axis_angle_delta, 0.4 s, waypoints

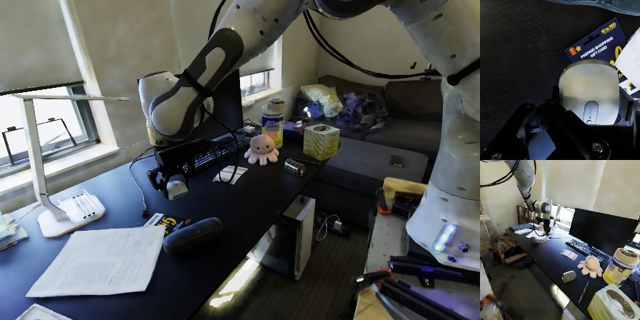R 666 190 103, 2 -2 -100, 31 95 -1, 63. Camera 144 607 510, 50 -75 -44, -84 -54 -5

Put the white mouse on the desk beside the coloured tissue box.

position: -5.7 -15.1 4.9; rotation: 0.07 0.07 -1.00 14.8; gripper: 2.3
